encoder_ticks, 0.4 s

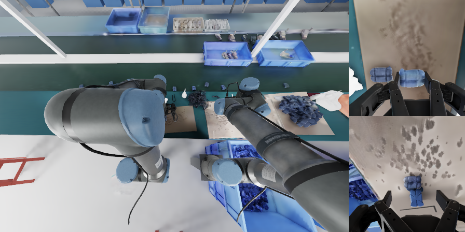R joints -87 -87 -131 -61 75 -71, 351 -430 84, -14 -27 -95, 96 -28 -6, 87. L joints -91 -110 -112 -227 -89 262, 339 101 38, 1 -2 -100, -100 -10 -1, 47. Camera 71 1 759, 37 3 -93, 2 -100 -2
1059,1064,554,1349,2901,1244,87,1014,793,779,-538,1037,5035,47

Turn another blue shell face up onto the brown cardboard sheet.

1062,1068,540,1368,2890,1245,88,1010,783,782,-540,1027,5034,8
